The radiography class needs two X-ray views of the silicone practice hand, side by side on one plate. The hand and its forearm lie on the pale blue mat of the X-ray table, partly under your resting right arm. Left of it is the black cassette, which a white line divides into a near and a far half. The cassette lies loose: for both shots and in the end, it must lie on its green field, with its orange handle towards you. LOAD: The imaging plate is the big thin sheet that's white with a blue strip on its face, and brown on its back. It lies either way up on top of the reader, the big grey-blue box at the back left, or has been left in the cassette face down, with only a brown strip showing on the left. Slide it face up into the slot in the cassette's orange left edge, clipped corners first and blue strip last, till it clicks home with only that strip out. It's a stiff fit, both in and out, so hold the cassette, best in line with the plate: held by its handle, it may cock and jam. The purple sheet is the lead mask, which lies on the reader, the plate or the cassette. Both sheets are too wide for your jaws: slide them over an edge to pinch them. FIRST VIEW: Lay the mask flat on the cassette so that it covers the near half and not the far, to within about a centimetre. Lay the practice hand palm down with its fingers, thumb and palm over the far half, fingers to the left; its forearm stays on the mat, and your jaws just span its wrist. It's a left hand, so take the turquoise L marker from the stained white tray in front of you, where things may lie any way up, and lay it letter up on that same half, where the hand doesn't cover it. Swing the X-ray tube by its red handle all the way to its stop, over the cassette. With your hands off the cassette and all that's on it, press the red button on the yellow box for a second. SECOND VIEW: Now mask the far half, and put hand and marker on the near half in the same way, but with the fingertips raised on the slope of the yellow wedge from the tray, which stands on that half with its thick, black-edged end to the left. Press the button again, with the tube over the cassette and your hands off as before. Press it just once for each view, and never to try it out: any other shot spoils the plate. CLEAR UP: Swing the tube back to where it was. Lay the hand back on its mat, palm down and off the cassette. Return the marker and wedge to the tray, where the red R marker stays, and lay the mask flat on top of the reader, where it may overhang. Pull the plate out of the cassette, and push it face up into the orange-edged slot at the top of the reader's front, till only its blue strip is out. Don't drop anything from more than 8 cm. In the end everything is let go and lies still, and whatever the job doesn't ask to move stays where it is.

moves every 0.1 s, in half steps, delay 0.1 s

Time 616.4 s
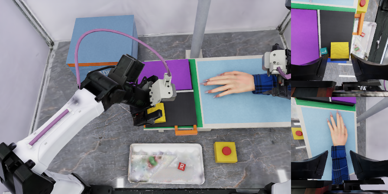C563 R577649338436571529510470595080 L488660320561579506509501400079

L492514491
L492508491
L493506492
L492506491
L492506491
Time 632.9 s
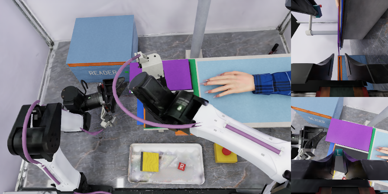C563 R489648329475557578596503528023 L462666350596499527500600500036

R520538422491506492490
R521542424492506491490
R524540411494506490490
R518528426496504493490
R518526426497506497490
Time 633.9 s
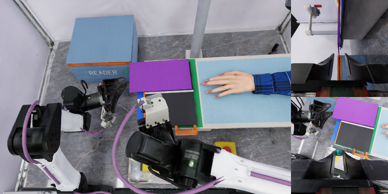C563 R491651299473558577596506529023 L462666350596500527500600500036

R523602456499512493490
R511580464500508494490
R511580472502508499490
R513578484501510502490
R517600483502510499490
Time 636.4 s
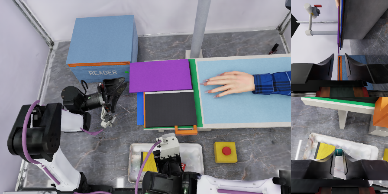C563 R498694289479560577597506522023 L462666350596500527500600500036

R525544495501500486490
R523538496500500487490
R523538496500500487490
R523538496500500487490
R525538495500500487490
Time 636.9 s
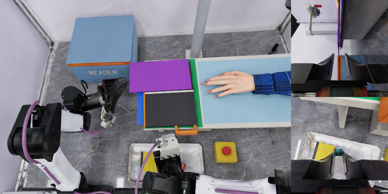C563 R498695289479560577597506522023 L462666350596500527500600500036

R523534496500500487490
R513520497501500492490
R504506499
hold
hold
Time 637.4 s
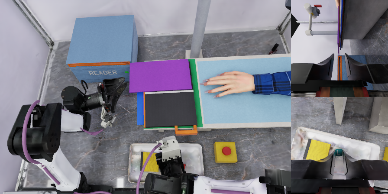C563 R501700288482561577598500522023 L462666350596500527500600500036

hold
hold
hold
R500498500500500500515 L515500508498498501500
R500498500500500500515 L530502516498494501500
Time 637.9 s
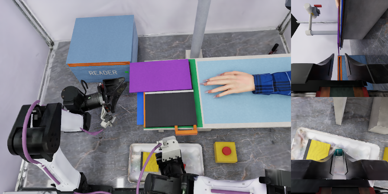C563 R501700288483561577598500522024 L462666350596500527500600500036

R500498500500500500513 L547500518498498501500
L558492519503500500500
R504482499500500497500 L541488517
R511466498499502496500 L521486521506496500500
R513460497499502493500 L506488519506496500500
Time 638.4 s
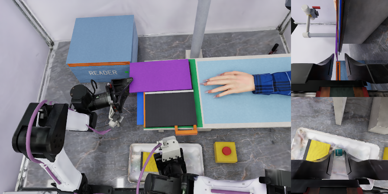C563 R502700288484561578598498522036 L470668350597501525500600497036

R504448499499502498500 L502486517506496500500
R493446501 L503484516507498499500
R491452502501500504500 L503484516507498499500
R493458501 L503484513507498499500
R493462501 L502490506
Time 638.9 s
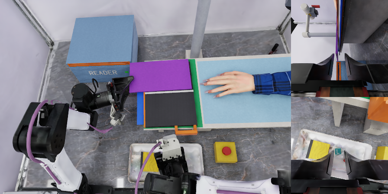C563 R503694288485561578598498521036 L470667352596501527500600499036

R490460501501500504500 L501496502
R489458502500500506500
R489460502500500506500
R491466502
R491472502
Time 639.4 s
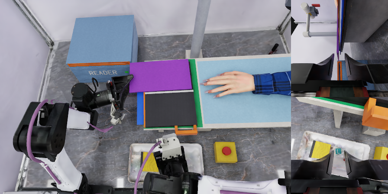C563 R502691288484561578598498521036 L470666353596500528500600501036

R493478501
R493478501
R493478501
R493478501
R493480501
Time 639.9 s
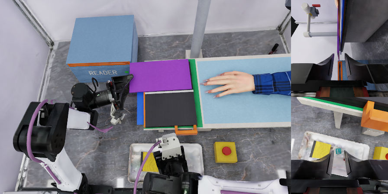C563 R502690288484561578598498521036 L470666353596500528500600501036

R496486501
R500496500
hold
hold
hold
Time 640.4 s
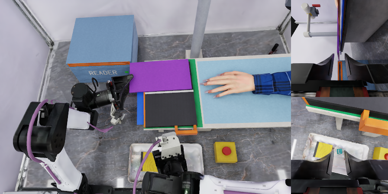C563 R501688288483560578598500521036 L470666353596500528500600501036

hold
L500500500497500500464
L500500500497500500464
L500500500497500500477
L499504498
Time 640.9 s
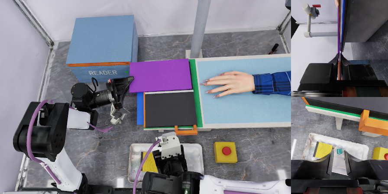C563 R501688288483561578598500521036 L470665353596500528500600502004

L499504498
L500504497
L502504499
L502504499
L499504498
L499504498
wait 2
